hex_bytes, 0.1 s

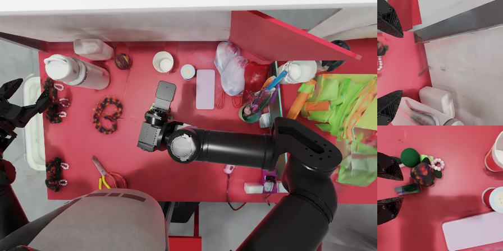R -112 775 -67, 0 100 0, 96 0 -26, 29. L -537 723 76, 21 58 78, 97 0 -26, 92. Camera 848, -4 99 -10, 100 4 0

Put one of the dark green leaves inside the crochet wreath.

7FF812805800800800B0F800800800800800800000
